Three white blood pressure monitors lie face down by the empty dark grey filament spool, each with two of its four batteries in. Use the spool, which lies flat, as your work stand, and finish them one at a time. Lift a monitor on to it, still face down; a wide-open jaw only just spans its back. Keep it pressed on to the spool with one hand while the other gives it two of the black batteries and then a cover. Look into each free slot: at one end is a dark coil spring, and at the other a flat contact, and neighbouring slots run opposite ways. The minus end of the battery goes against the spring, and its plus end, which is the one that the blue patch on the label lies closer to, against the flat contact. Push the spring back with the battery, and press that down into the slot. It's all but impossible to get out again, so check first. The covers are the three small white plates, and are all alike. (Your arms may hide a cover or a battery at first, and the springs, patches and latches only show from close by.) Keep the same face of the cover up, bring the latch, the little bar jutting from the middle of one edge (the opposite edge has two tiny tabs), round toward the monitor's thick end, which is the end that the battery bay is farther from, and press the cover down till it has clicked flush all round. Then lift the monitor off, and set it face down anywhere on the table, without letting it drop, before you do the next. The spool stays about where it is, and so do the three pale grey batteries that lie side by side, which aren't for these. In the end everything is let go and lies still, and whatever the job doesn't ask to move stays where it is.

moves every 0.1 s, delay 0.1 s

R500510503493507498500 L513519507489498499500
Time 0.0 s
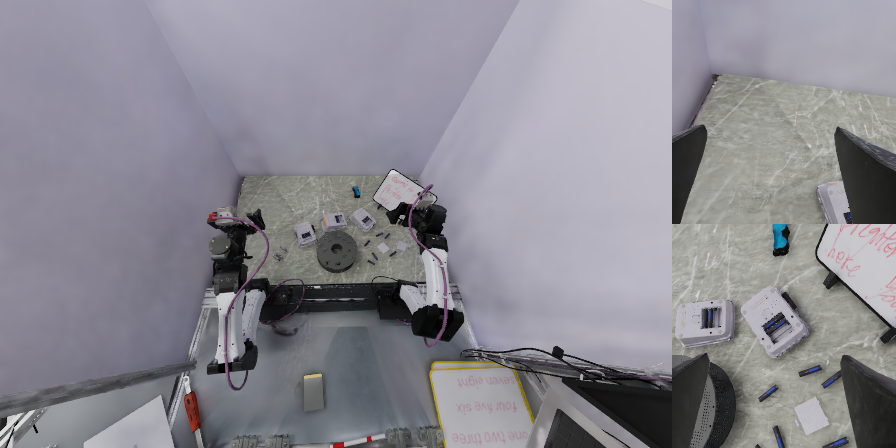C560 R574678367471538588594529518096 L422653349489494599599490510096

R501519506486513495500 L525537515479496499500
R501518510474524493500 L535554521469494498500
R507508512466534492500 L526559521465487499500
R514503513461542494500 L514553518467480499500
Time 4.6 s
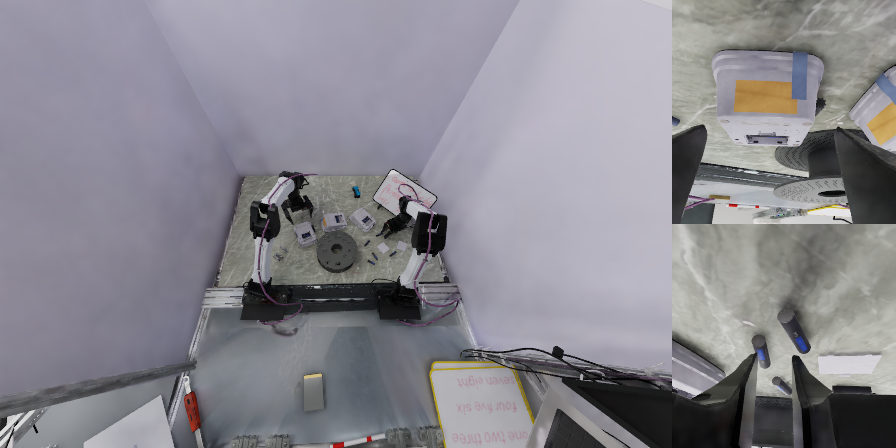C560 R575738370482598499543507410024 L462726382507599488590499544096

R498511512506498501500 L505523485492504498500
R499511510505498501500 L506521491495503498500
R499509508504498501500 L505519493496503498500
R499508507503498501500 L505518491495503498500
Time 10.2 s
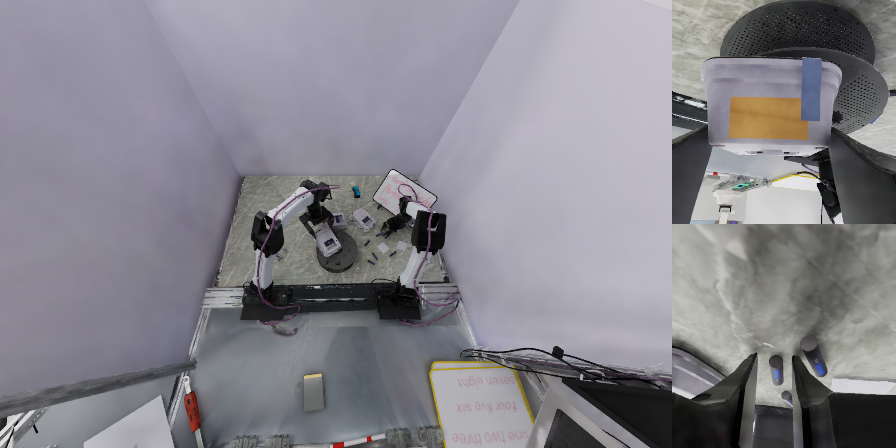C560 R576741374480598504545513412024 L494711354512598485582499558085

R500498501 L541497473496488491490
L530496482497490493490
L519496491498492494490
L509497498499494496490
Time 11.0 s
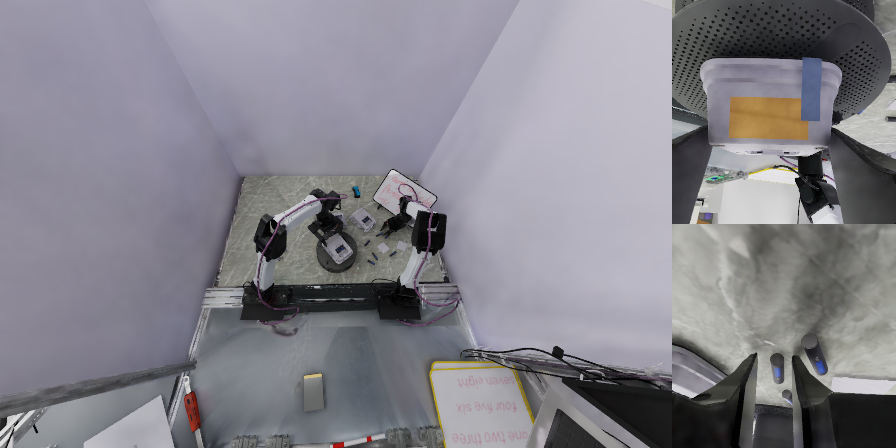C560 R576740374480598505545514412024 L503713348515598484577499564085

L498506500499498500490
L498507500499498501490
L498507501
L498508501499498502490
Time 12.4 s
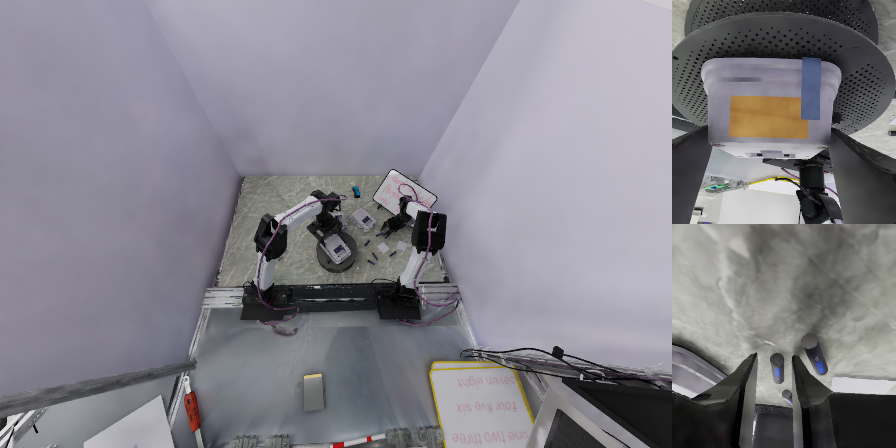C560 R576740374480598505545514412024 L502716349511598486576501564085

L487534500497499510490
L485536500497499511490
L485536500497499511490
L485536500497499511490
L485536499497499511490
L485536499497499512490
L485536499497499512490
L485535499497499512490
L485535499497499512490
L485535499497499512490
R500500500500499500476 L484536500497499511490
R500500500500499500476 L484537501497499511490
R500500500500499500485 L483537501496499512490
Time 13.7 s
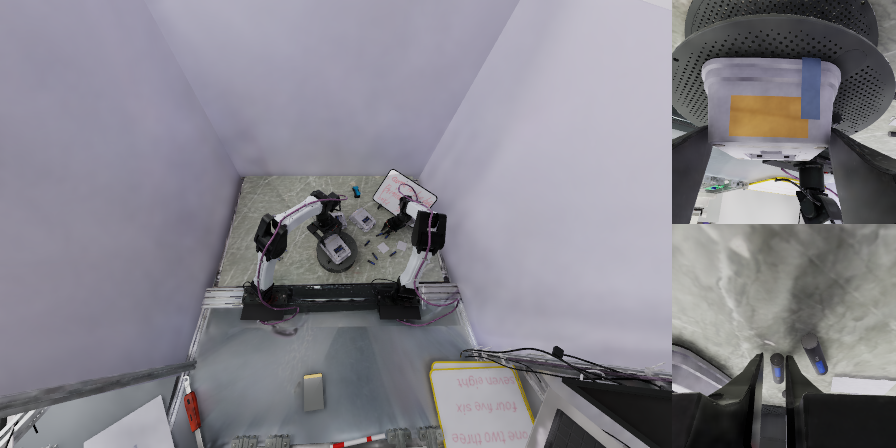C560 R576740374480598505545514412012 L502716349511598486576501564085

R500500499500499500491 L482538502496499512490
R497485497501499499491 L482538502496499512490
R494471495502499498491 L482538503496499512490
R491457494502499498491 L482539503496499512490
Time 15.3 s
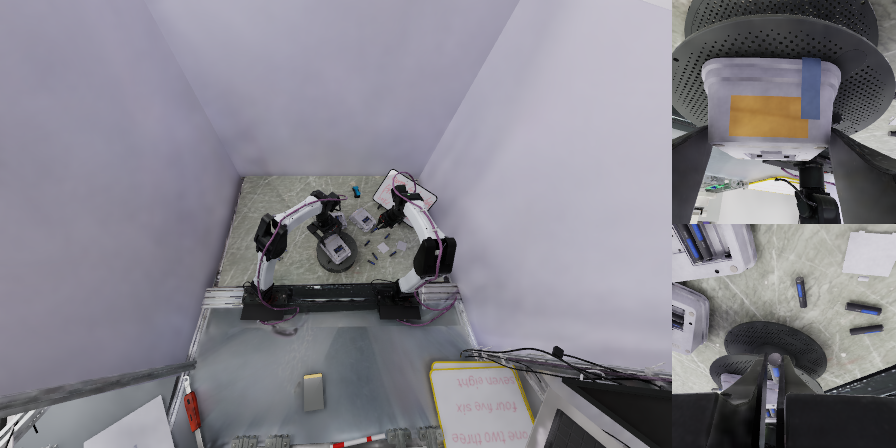C560 R560707364488598518556522420009 L502716349511598486576501564085

R474494480501502496491 L482538504497499512490
R475502478500503495491 L481539503496499512490
R474510477500504495491 L481539503496499512490
R469514473500504494491 L481538503496499512490
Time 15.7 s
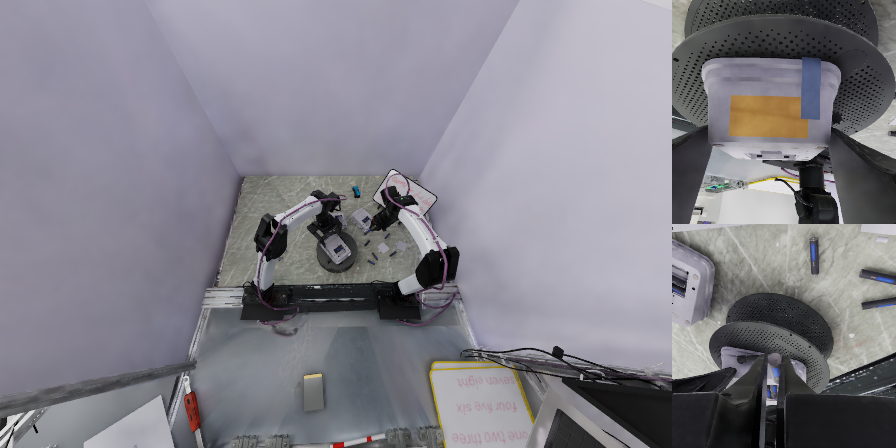C560 R550701358490597523559525423009 L502716349511598486576501564085

R472512478501503495491 L481539503496499512490
R474510482502504496491 L481539503496499512490
R474511483503505495491 L481538503497499512490
R469513479503505495491 L481539503497499512490
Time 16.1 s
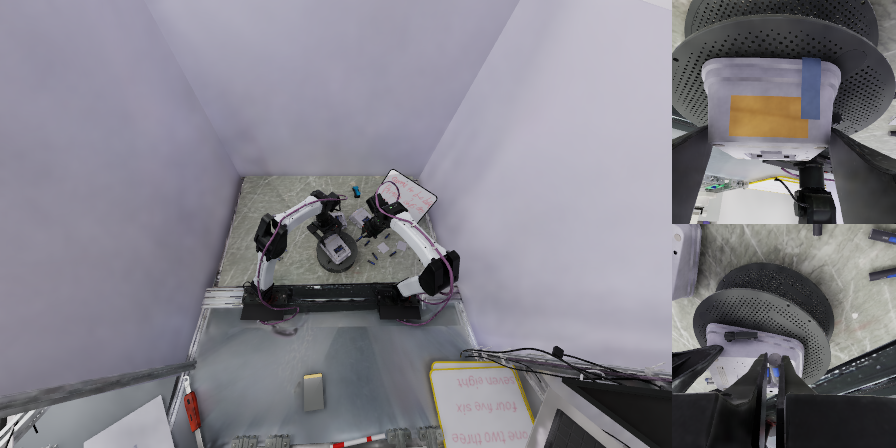C560 R540702349492597525562524425009 L502716349511598486576501564085

R472512483503504495491 L481539503496499512490
R476511486504505496491 L481539503496499512490
R481511489504506496491 L481538503496499512490
R481512490504506495491 L481538503497499512490
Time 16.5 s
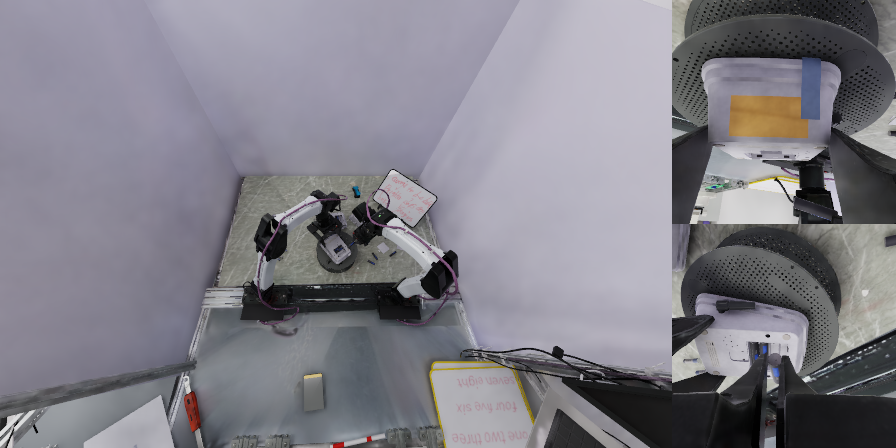C560 R530702342494596527564525427009 L502716349511598486576501564085

R482512490503505496491 L481539503497499512490
R486512493503505496491 L481538503497499512490
R490512496502505496491 L481539503496499512490
R492513498502504495491 L481539503496499512490
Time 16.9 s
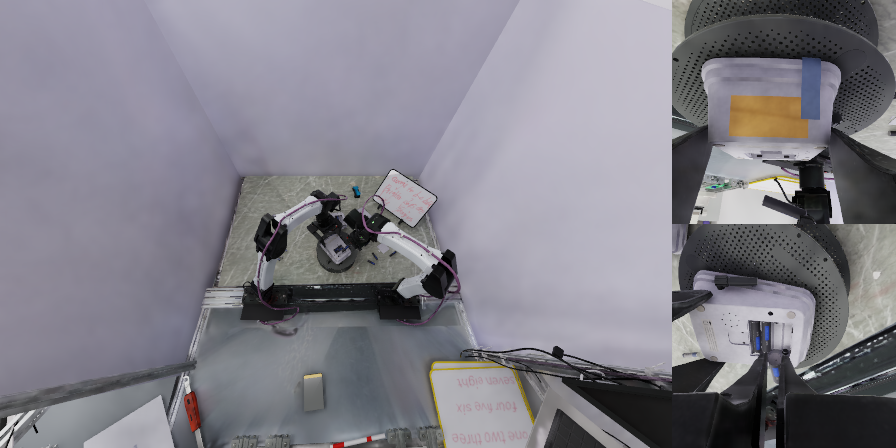C560 R524702338494595531564527428009 L502716349511598486576501564085

R495513500501504496491 L481538503497499512490
R498515502500504496491 L481538503497499512490
R500517504500504496491 L481539503497499512490
R500520504500503496491 L481538503497499512490
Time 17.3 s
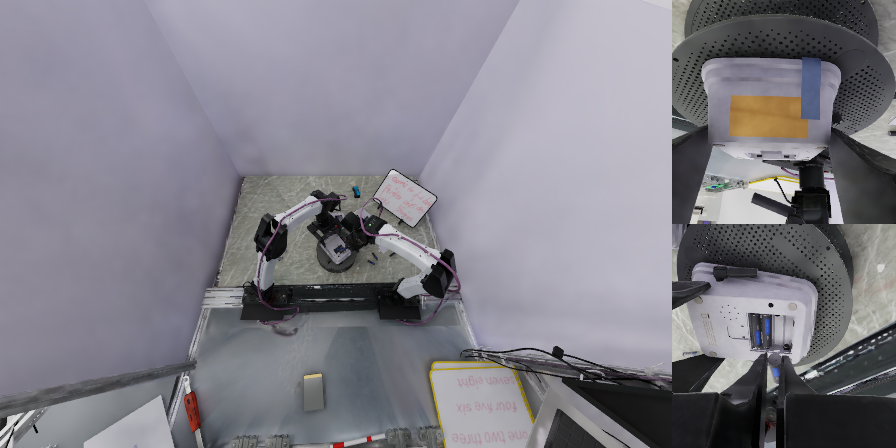C560 R522702336495595532563528427009 L502716349511598486576501564085

R500520504500503496491 L481539503497499512490
R500521503500502496491 L481539503497499512490
R499521504500502496491 L481539503497499512490
R499519504500502496491 L481539503497499512490
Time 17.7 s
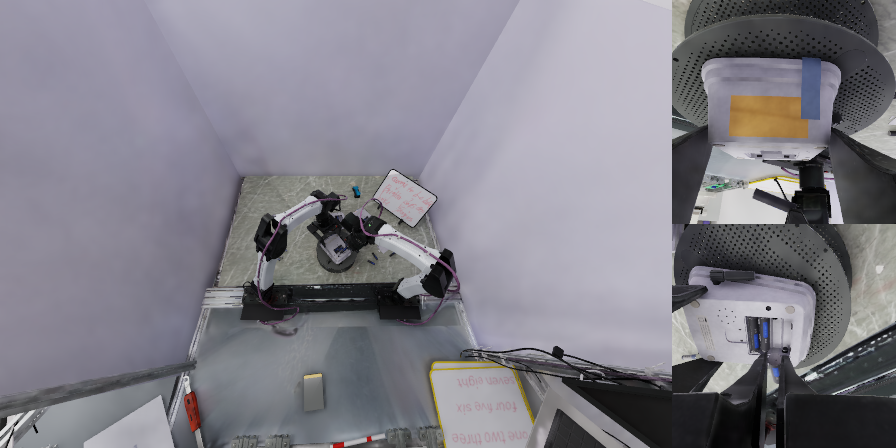C560 R522703336496595531563527427009 L502716349511598486576501564085

R499518504501502497491 L481539503497499512490
R499517504501502497491 L481539503497499512490
R499516503501502497491 L481539503497499512490
R499514503501502497491 L481539503496499512490
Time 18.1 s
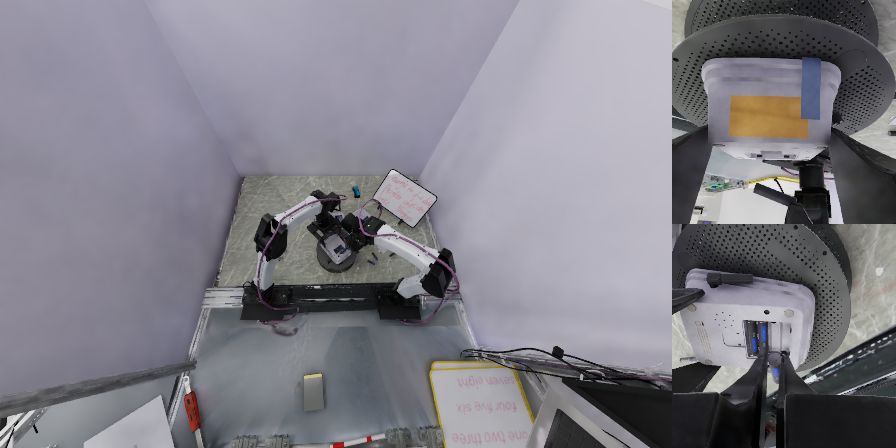C560 R522705336496595531563527427009 L502716349511598486576501564085

R499514503501502497491 L481539503497499512490
R500513503500502497491 L481538503497499512490
R500509503 L481539503497499512490
R500504502 L481539503497499512490
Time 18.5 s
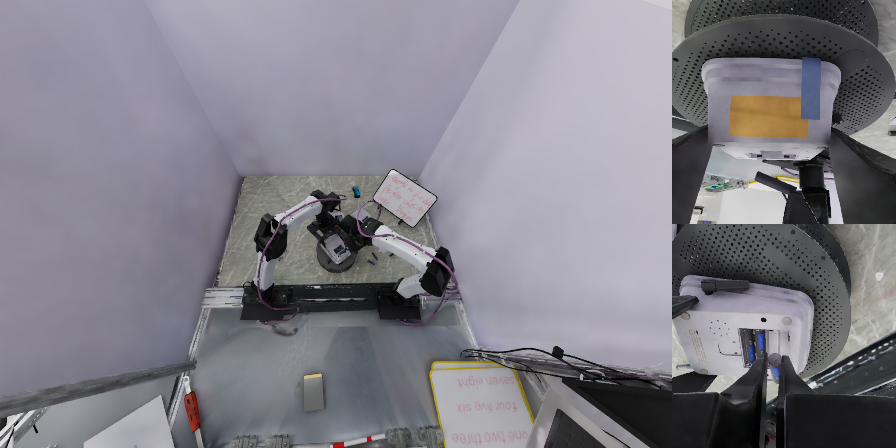C560 R522708337499595532562525426009 L502716349511598486576501564085

L481539503497499512490
L481539503497499512490
L481538503497499512490
L481539503496499512490
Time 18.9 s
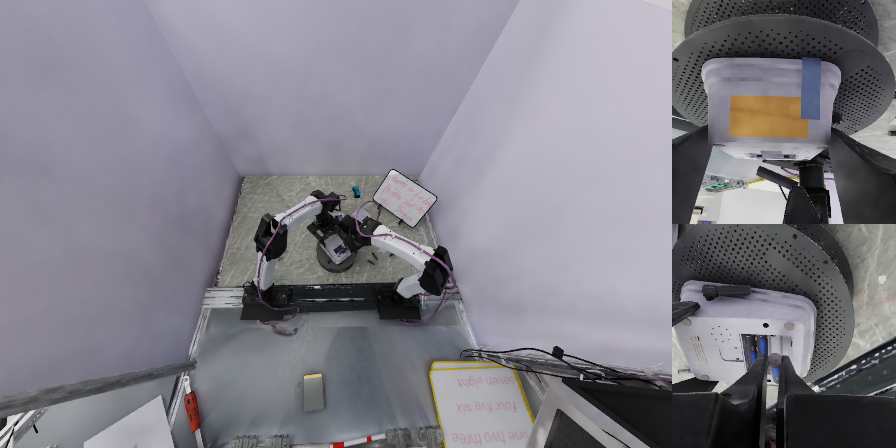C560 R522708338500595532562526426009 L502716349511598486576501564085

L481539503497499512490
L481539503497499512490
L481539503497499512490
L481538503497499512490
L481539503497499512490
R500503499499501499491 L481539503497499512490
R499506499499503499491 L481539503497499512490
R499508499498503498491 L481538503497499512490
R500511499498503497491 L481538503497499512490
R501511500498502497491 L481539503497499512490
R501509501498501497491 L481539503497499512490
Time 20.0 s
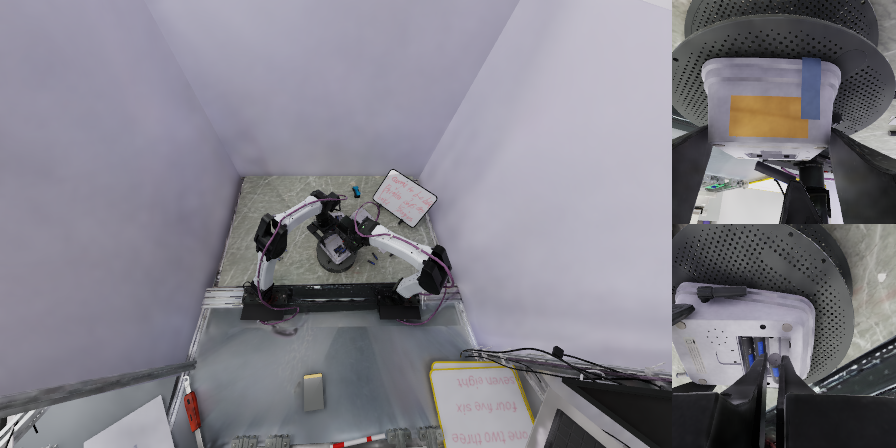C560 R521710337501595531561524424009 L502716349511598486576501564085

R501508501498501497491 L481538503497499512490
R500508501498501497491 L481539503497499512490
R499507501498501497491 L481539503497499512490
R499506500 L481538503497499512490
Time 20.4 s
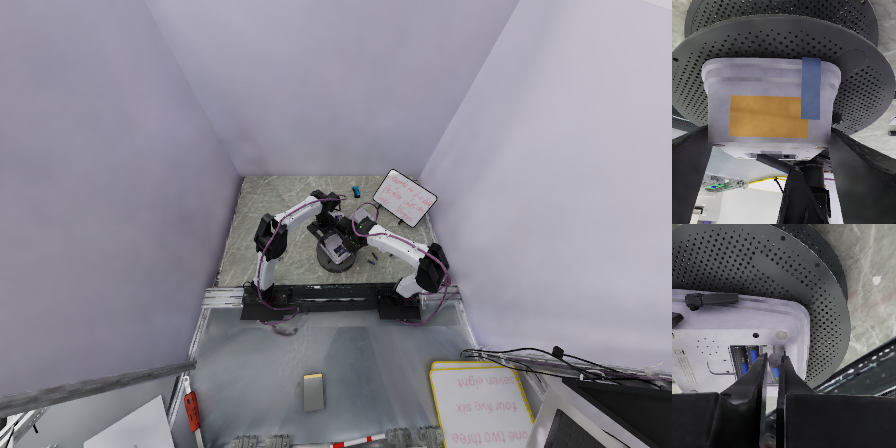C560 R522712337504596529561521424009 L502716349511598486576501564085

R499504500 L481538503497499512490
R499503500 L481538503497499512490
R499503500 L481539503497499512490
R500503501 L481539503497499512490
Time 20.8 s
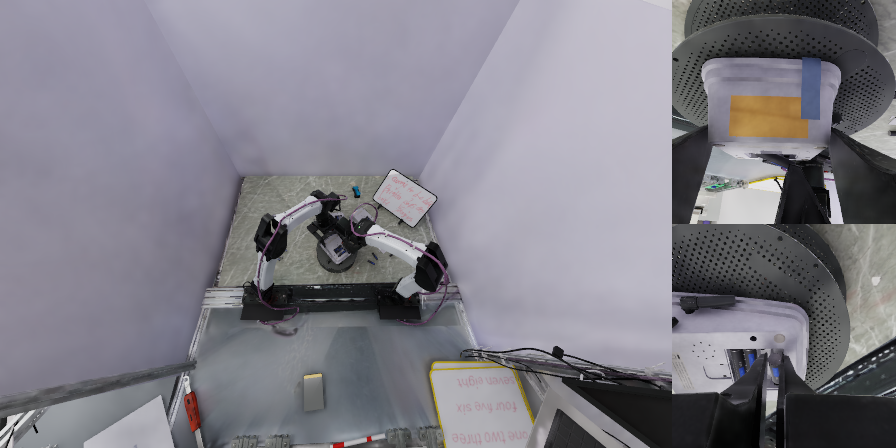C560 R521713337505596528561520423009 L502716349511598486577501564085

R500503501 L481538503497499512490
R500503501 L481538503497499512490
R500503501 L481538503497499512490
R500503501 L481539503497499512490
R500502501 L481539503497499512490
R500502501 L481539503497499512490
R500502501 L481539503497499512490
R500502501 L481539503497499512490
L481538503497499512490
R498501499 L481539503497499512490
R496499497 L481539503497498513490
R494499496 L485539508499498511490
R493499495500500500491 L489538512500497509490
R493499494 L490538513501497509490
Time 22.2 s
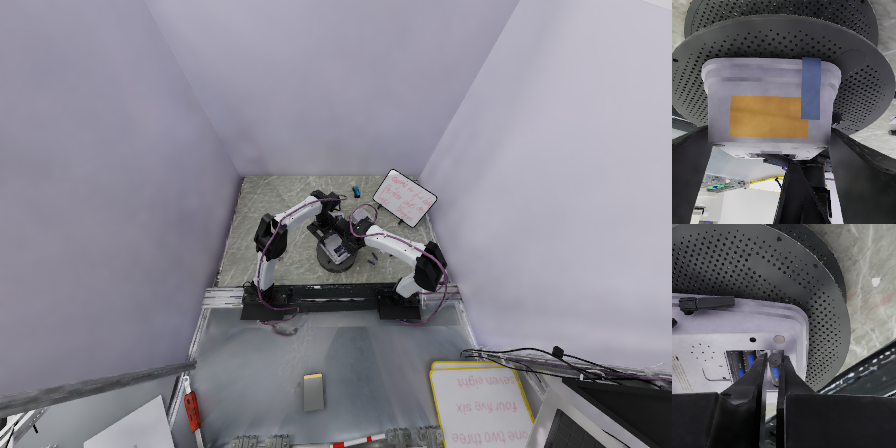C560 R521714337506595529561520423009 L502716349511598486577500564085

R489498493498499504491 L493538515502497508490
R486498491496498507491 L495538517503496507490
R484497490495498508491 L496537519504496506490
R482497488494498510491 L496537519503496506490
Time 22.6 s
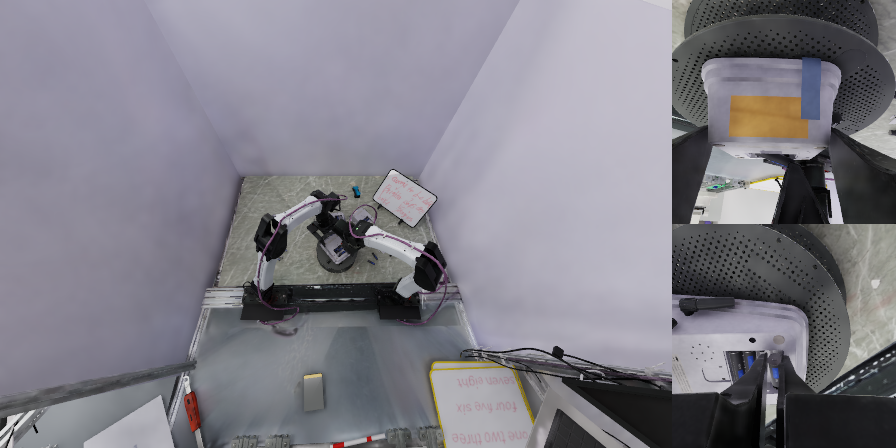C560 R521714337508595530560520423009 L502716349511598486577500564085

R479497488494498512491 L496537519503496506490
R477496486493498513491 L496537519503496506490
R477496486493498513491 L496537519503496506490
R477496486494497513491 L496537519503496506490
R478496487494497513491 L496537519503496506490
R478496487494497513491 L496537519503496506490
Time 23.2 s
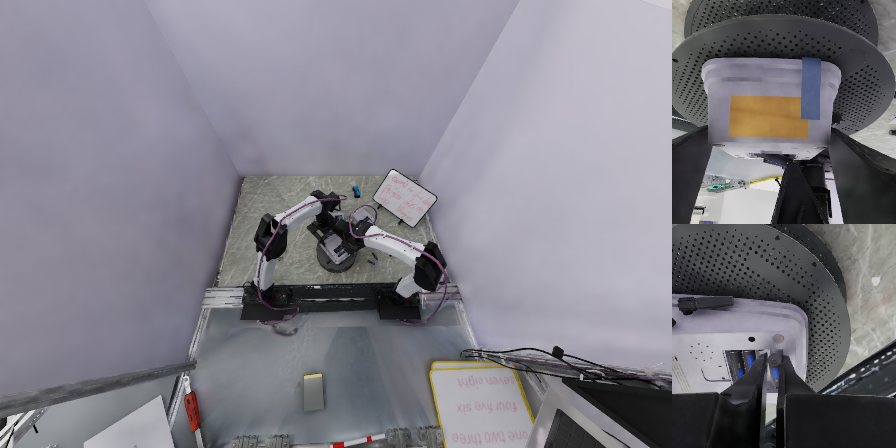C560 R521714336507595530560520422009 L502716349511598486577500564085

R478496487494497513491 L496537519503496506490
R478496487494497512491 L496537519503496506490
R478496487494497512491 L496537519503496506490
R478495487494497512491 L496537519503496506490
R478495487494497512491 L496537519503496506490
R473493485493496514491 L497537519503496506490
R468491484493495516491 L497536519503495505490
R469491484493495516491 L498536519503495505490
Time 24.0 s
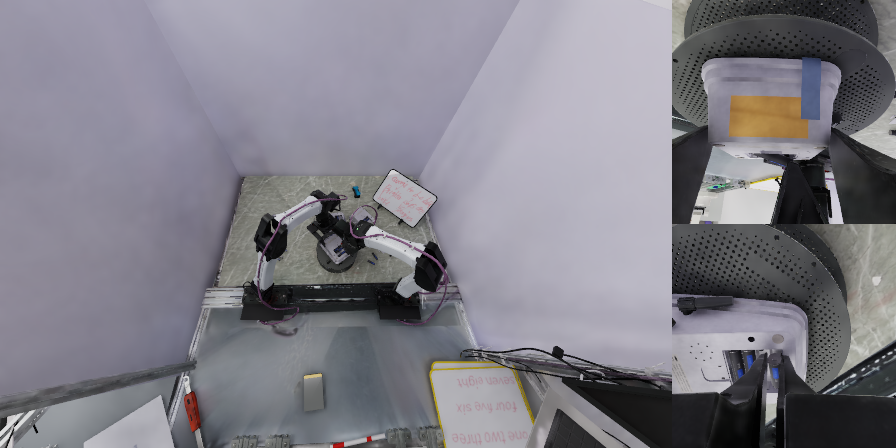C560 R521714336507595530559520422009 L502716349511598486577500564085

R470492485493495516491 L498536519503495505490
R471492485491494517491 L498536519503495505490
R471493485490494517491 L497537519503495506490
R472494485487494518491 L497536519503495505490
R473496485485493519491 L498537519503495506490
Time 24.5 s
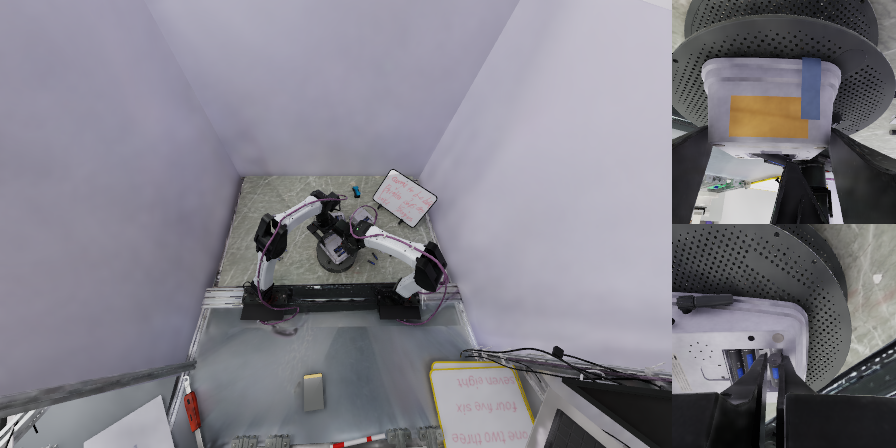C560 R521714336506596529559520422009 L502716349511598486577500564085

R474499484483493519491 L498536519503495506490
R475501483482492519491 L498536519503495506490
R477503483481492518491 L498536520503495505490
R478505482480491518491 L498536519503495505490
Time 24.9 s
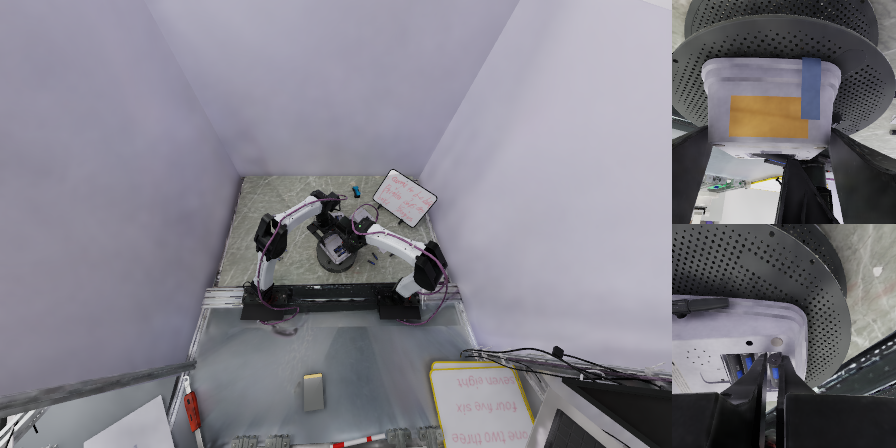C560 R521715336501598522558517420009 L502716349511598486577500564085

R478505481482492516491 L498536520503495506490
R479504480484492515491 L498536519503495506490
R482503485490494510491 L494537517502496507490
R485502490493496507491 L491538514501496508490
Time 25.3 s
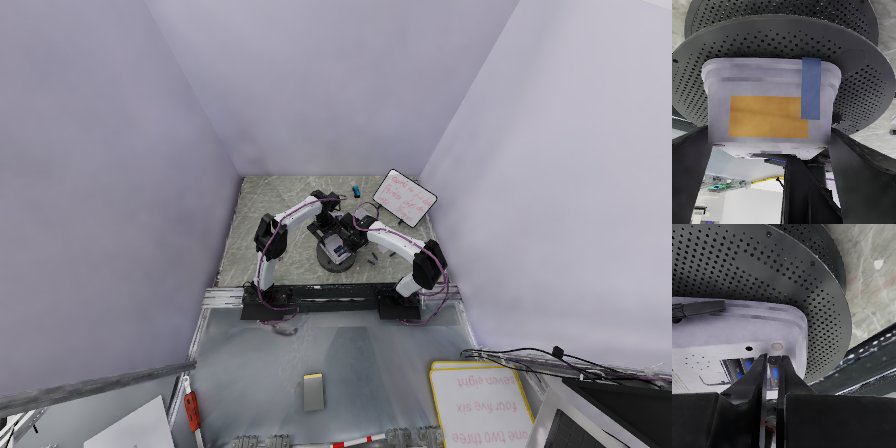C560 R521716336496599515558515420009 L502716349511598486577500563085

R488501494496497505491 L486538508499497511490
R491500498498499502491 L482539503497498513490
R491500498499498502491 L481539502496498513490
R491500498499498502514 L481538503496498513490
R491500498498498503509 L481539503496498513490
R490500498498499503508 L482538503497498513490
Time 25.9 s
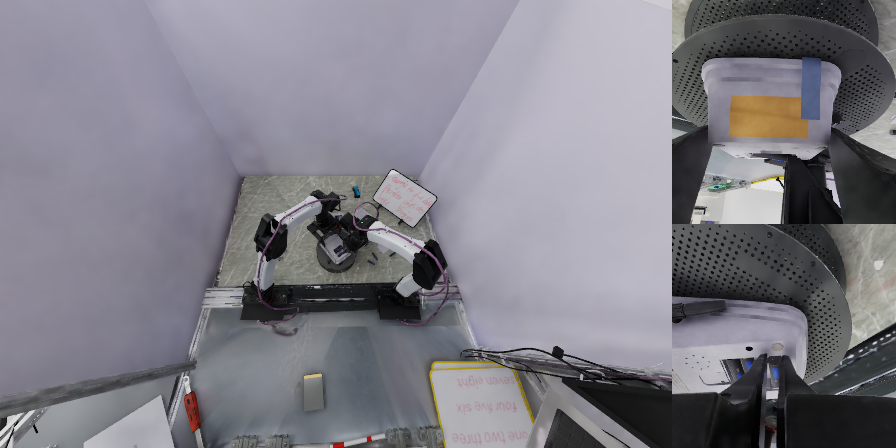C560 R520716336495599515558515420014 L502716349511598486577500563085

R493500498498499502500 L482538504497498512490
R494500499 L482539504497498512490
R495500499 L482539504497498512490
R495500499 L482539503497498513490
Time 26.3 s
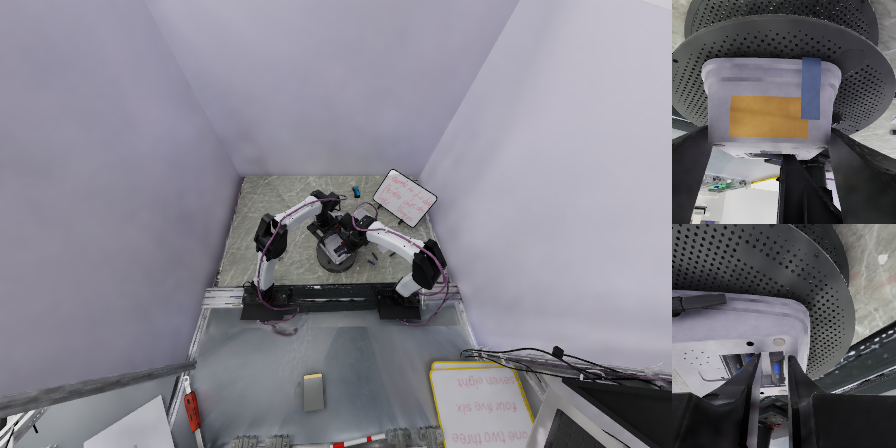C560 R519716336494599514559515421018 L502716349511598486577500563085

R497495499 L481539503497498513490
R498491498 L481538503497498513490
R499488498 L481539503497498513490
R500486498 L481538503496498513490
R499484499503497506500 L481539503497498513490
R498482501507494511500 L481538503497498513490
R500485500506494510500 L482539503497498513490
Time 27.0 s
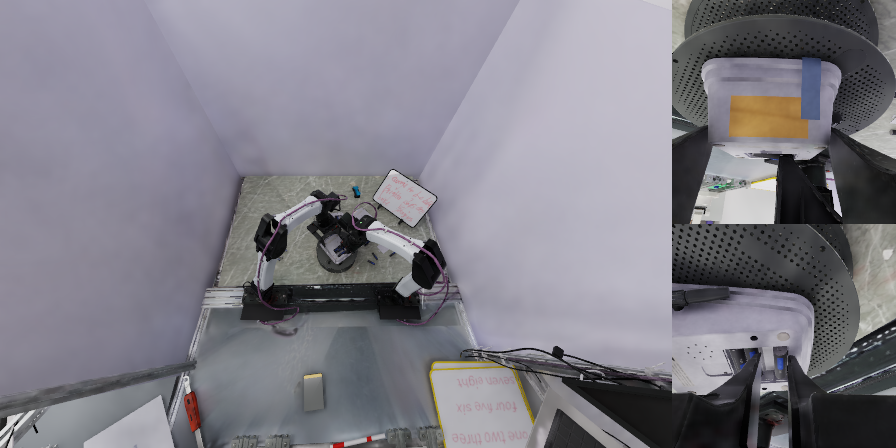C560 R518715336492599515559516421018 L502716349511598486577500563085

R503487500505495507500 L482539503497498513490
R502491502502496504500 L481539503497498513490
R503497503 L481538503497498513490
R504497502 L481539503497498513490
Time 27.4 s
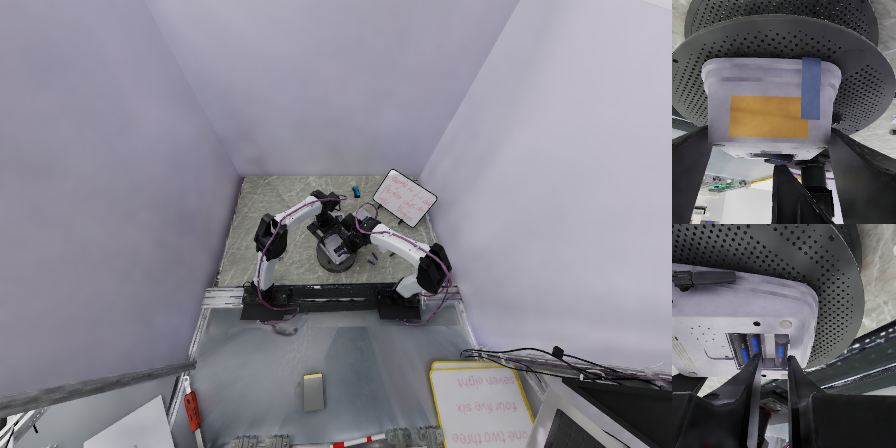C560 R518713335486597517561522424018 L502716349511598486577500563085

R505497502 L481539503497498513490
R505497501 L481539503497498513490
R506497501 L481539503497498513490
R506497501 L481538503497498513490
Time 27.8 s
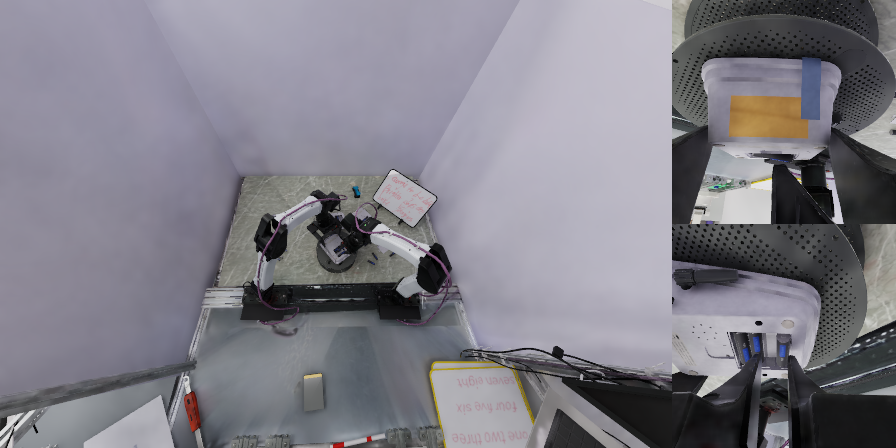C560 R517713335485597517562523425018 L502716349511598486577500563085

R505497501 L481539503496498513490
R503496500 L481539503497498513490
R502496499 L481539503497498513490
R501496499 L482539503497498513490
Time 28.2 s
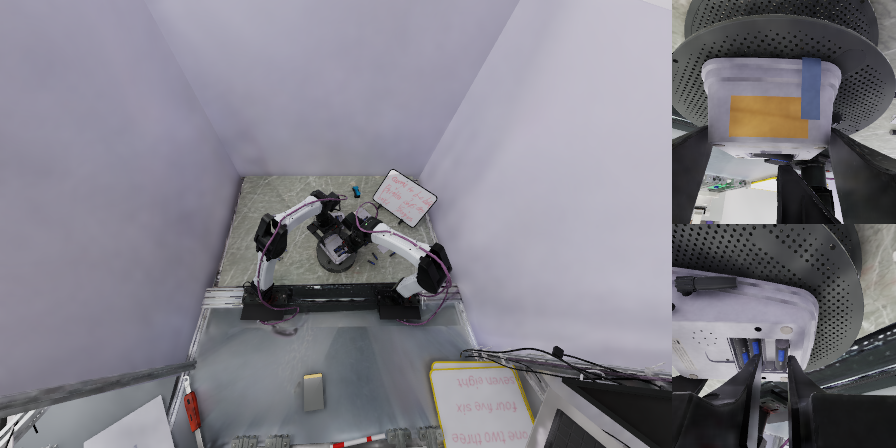C560 R518713336485597517562523425018 L501716349511598486577500563085

R501498499 L481539503497498513490
L481538503497498513490
L481539503497498513490
L481539503497498513490
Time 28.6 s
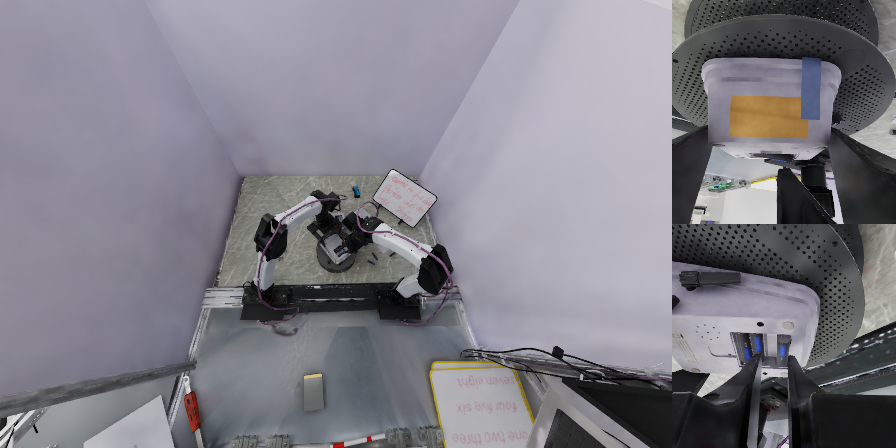C560 R518712336484597518562524425018 L501716349511598486577500563085

L481539503497498513490
L481539503497498513490
L481539503496498513490
R501501499499501499490 L481538503497498513490
R501501499500501499490 L481538503497498513490
R500500500500501499493 L482539503497498513490
R500500500 L481539503497498513490
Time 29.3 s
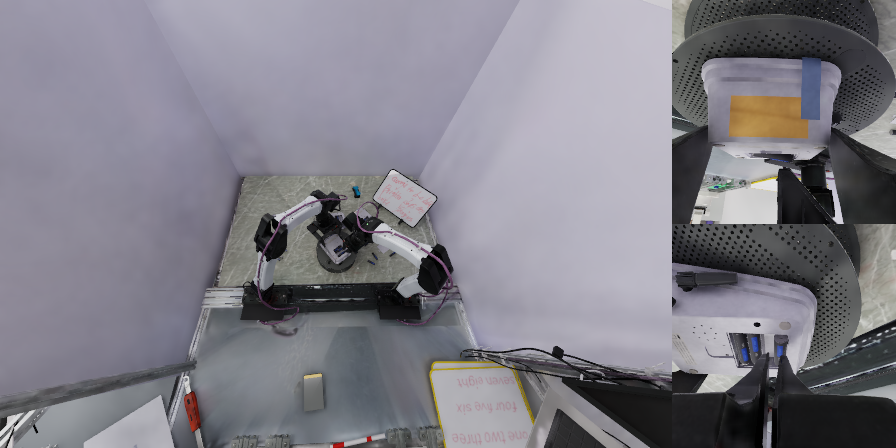C560 R519713335485597517562523425006 L501716349511598486577500563085

L482539503497498513490
L481539503497498513490
L481539503497498513490
R499503501500501499500 L481538503497498513490
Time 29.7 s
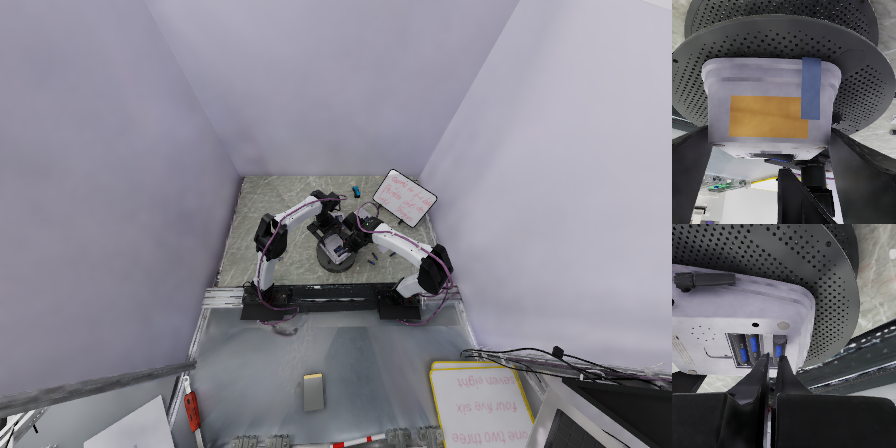C560 R519713335485597517562523425006 L501716349511598486577500563085

R499506501499502497500 L481539503497498513490
R499507502499502497500 L481539503497498513490
R500509501499502497500 L481539503497498513490
R499509501499501497500 L481539503497498513490
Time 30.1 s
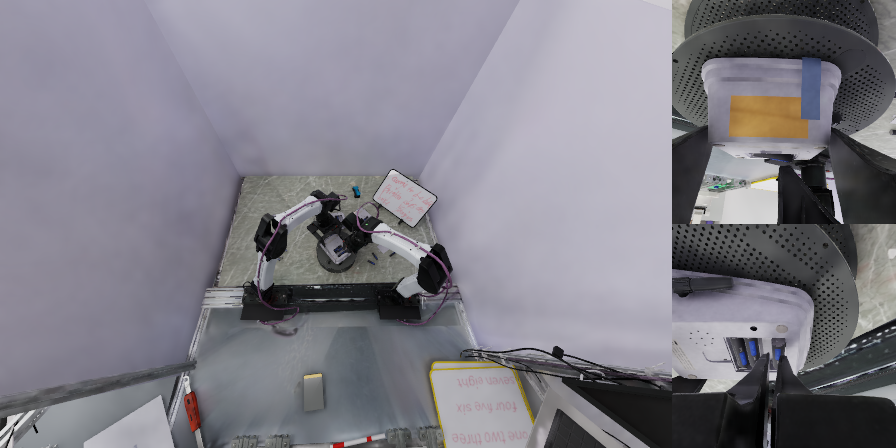C560 R519714335486598516561521423006 L501716349511598486577500563085

R499508501 L481538503497498513490
R499509501499500497500 L481539503496498513490
R500509501499500497500 L481538503497498513490
R500509501499499497500 L481539503497498513490
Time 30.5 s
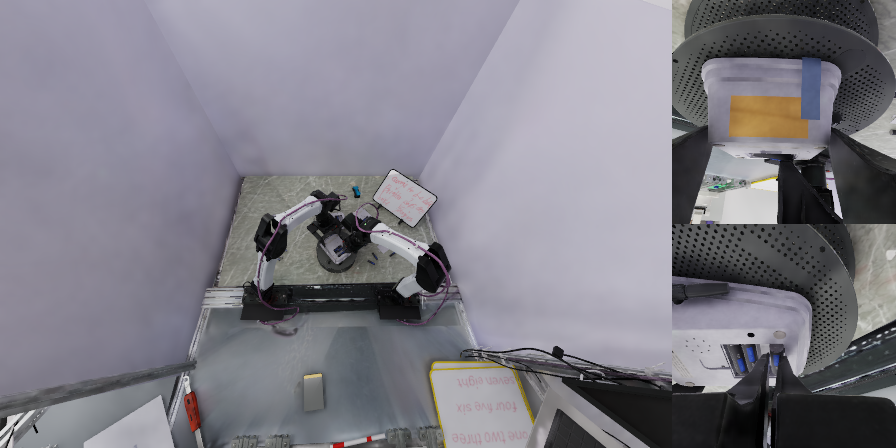C560 R519715335488598515560520422006 L501716349511598486577500563085

R499507501 L482539503497498513490
R499507501 L482539503497498513490
R499507501 L481539503497498513490
R500507501 L481539503497498513490
R499507501 L481539503497498513490
R500506501 L481539503497498513490
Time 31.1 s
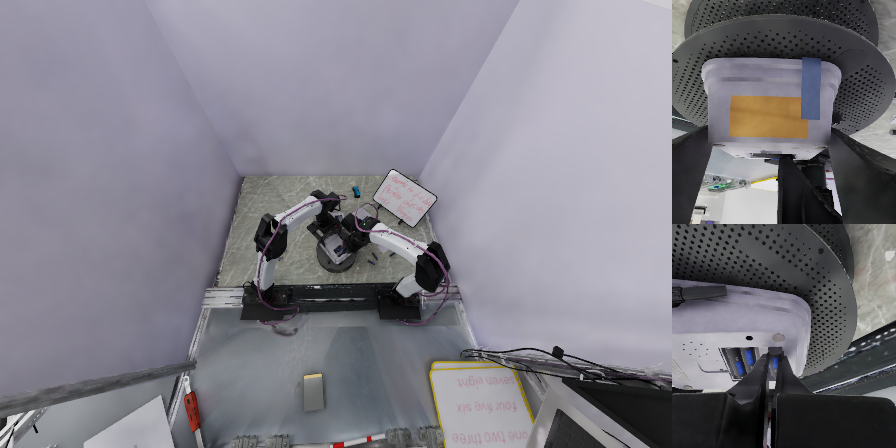C560 R519716335489598514560518422006 L502716349511598486577500563085

R500503501 L481539503496498513490
L481539503497498513490
L481539503497498513490
R499503498501499500500 L482539503497498513490
R497504495502498502500 L481539503497498513490
R497504495502498502494 L481538503497498513490
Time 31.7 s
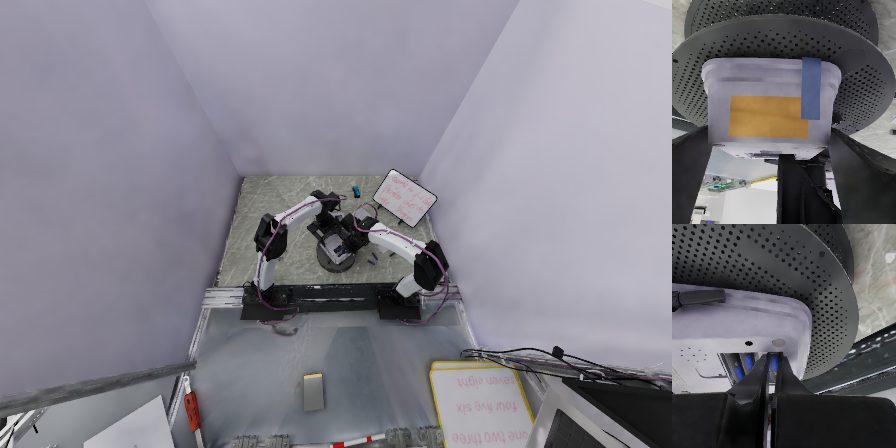C560 R519717335489598514560518422006 L502716349511598486577500563085

R497504496502499502494 L481539503497498513490
R497504496 L481539503497498513490
R498503498 L481538503497498513490
R498503498 L481539503497498513490
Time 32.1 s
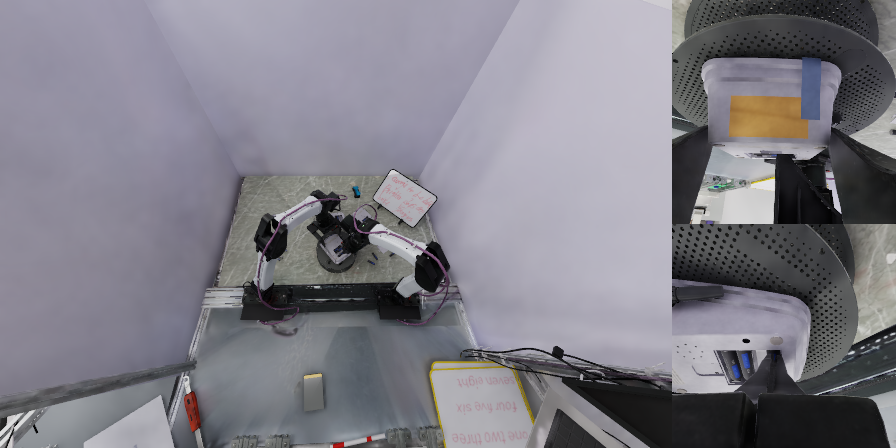C560 R519717335489598516561520424000 L502716349511598486577500563085

R498503498 L481539503497498513490
R500507498500500500500 L481538503497498513490
R501510497 L481538503497498513490
R503512497499500499500 L481539503497498513490
R504515497499500498500 L481539503497498513490
R506517497498500496500 L481539503497498513490
R507520496498501495500 L481538503497498513490
R507520496497501495500 L481539503497498513490
R507520496497501495500 L481539503497498513490
R507520496498501495500 L481539503497498513490
R507520496498501495500 L481539503497498513490
R507520496498501495500 L481539503497498513490
R507520497497501495500 L481538503497498513490
R507520497498501495500 L481539503497498513490
R507520496497501495500 L481539503497498513490
R507519497498501495500 L481539503497498513490
R507520496498501495500 L481538503497498513490
R507520497498501495500 L481538503497498513490
R509522496497501494500 L481539503497498513490
R511525496497501493500 L481538503497498513490
R513527495497501492500 L481538503497498513490
R514528495497501491500 L481538503497498513490
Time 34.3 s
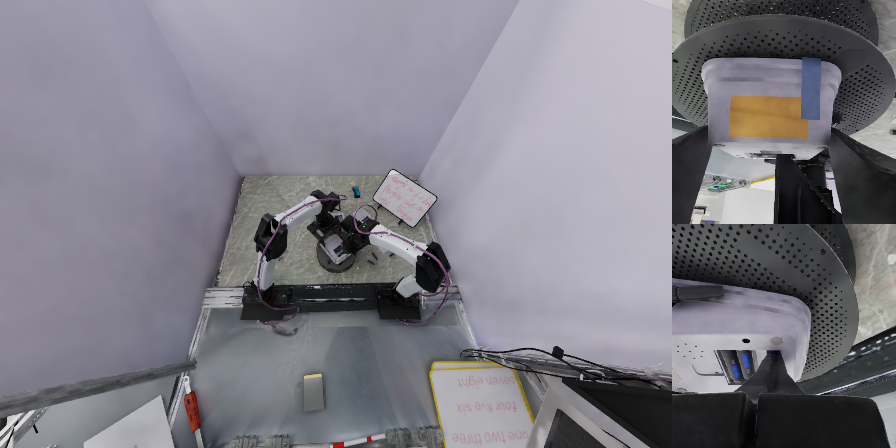C560 R519717335488598517561520424000 L502716349511598486577500563085

R516529495496501490500 L481538503497498513490
R516529494496501490500 L481539503497498513490
R516528494496501490500 L481539503497498513490
R516528495496501490500 L481539503497498513490
R516528495496501490500 L481538503497498513490
R516528494496501490500 L481538503497498513490
R516529494496501490500 L481538503497498513490
R516528494496501490500 L481539503497498513490
R516528495496501490500 L481539503497498513490
R516528495496501490500 L481539503497498513490
R516528495496501490500 L481539503497498513490
R518531494496501489500 L481539503497498513490
R520533493496501488500 L481538503497498513490
R521535493495501487500 L481538503497498513490
R523537493495501486500 L481538503497498513490
R524538493495502485500 L481538503497498513490
R524538493495502485500 L481539503497498513490
R524538493495502485500 L481539503497498513490
R524538493495502485500 L481538503497498513490
R524538493495502486500 L481539503497498513490
R524538493495502486500 L481538503497498513490
R524538493495502485500 L481539503497498513490
R524538493495502485500 L481538503497498513490
R524538493495501485500 L481539503497498513490
R524538493495502485500 L481538503497498513490
R524538493495502485500 L481539503497498513490
R526540492495502484500 L481538503497498513490
R528542492495502483500 L481539503497498513490
R530544491494502482500 L481539503497498513490
R531546491494502481500 L481539503497498513490
R531546491494502481500 L481538503497498513490
R531546491494502481500 L481538503497498513490
R531546491494502481500 L481538503497498513490
R531546491494502481500 L481539503497498513490
R531546491494502481500 L481538503497498513490
R531546491494502481500 L481539503497498513490
R531546491494502481500 L481538503497498513490
R531546491494502481500 L481539503497498513490
R531546491494502481500 L481539503497498513490
R531546491494502481500 L481539503497498513490
R531545491494502482500 L481538503497498513490
R532545490494502482500 L481539503497498513490
R532545490494502482500 L481539503497498513490
R532545490494502482500 L481538503497498513490
R532545490494502482500 L481538503497498513490
R532545490494502482500 L481538503497498513490
R532545490494502482500 L481539503497498513490
R532545490494502482500 L481539503497498513490
R532545490494502482500 L481538503497498513490
R532545490494502482500 L481538503497498513490
R532545490494502482500 L481538503497498513490
R532545490494502482500 L481539503497498513490
R523533493496502487500 L481539503497498513490
R515521496497501491500 L481539503497498513490
R507509498499501496500 L481539503497498513490
R500498501500501501500 L481539503497498513490
R502492498500501500514 L481539503497498513490
R503488497499501500514 L481539503497498513490
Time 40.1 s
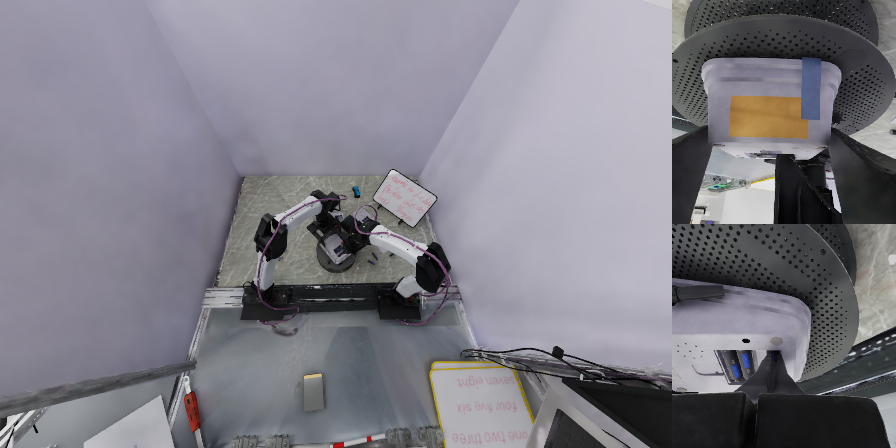C560 R519717335488598517561521424000 L502716349511598486577500563085

R514473503499500499513 L481538503497498513490
R526460507498499497500 L481539503497498513490
R545462518498498496500 L481539503497498513490
R559470528498497496500 L481539503497498513490
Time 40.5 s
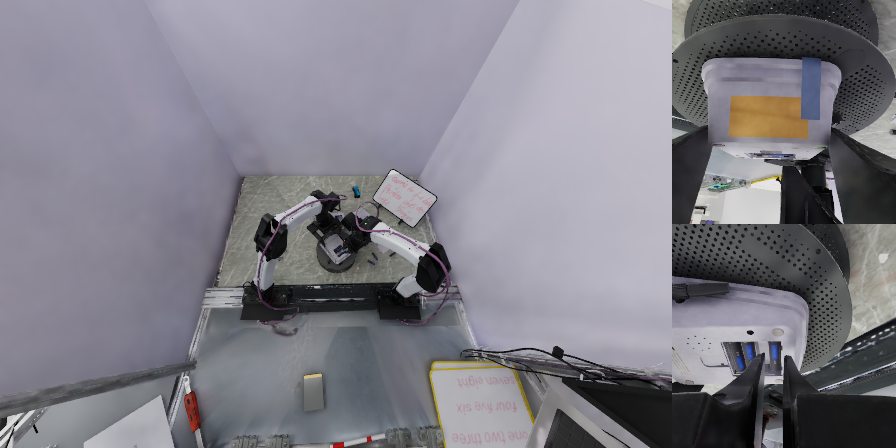C560 R521712337490598516561519423013 L502716349511598486577500563085

R569483530498495495500 L481538503497498513490
R570487528497492495500 L481539503497498513490
R565489529499490496500 L481539503497498513490
R563493531499489497500 L481539503497498513490
